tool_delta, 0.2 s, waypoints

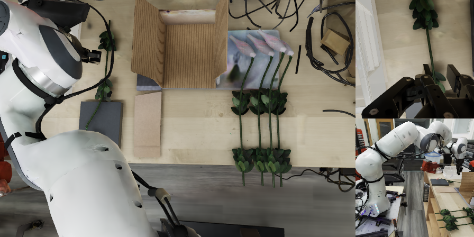R -355 739 259, 2 99 14, 98 1 -18, 29. Camera 865, -15 98 12, 99 15 0

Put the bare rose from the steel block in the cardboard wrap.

R491506524501494483499
